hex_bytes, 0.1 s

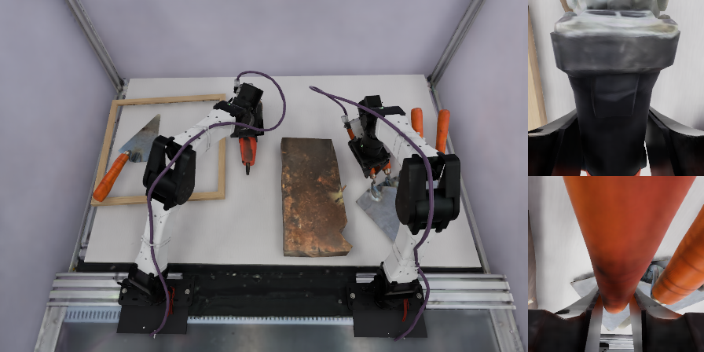R 287 897 483, 8 99 11, 93 -12 34, 26. L -79 920 650, 4 81 58, 100 -7 3, 54. Camera 964, -3 88 47, 100 3 0

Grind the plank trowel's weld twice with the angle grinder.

8027FD7FC800800800FFF80B8017F17FB80A802D61
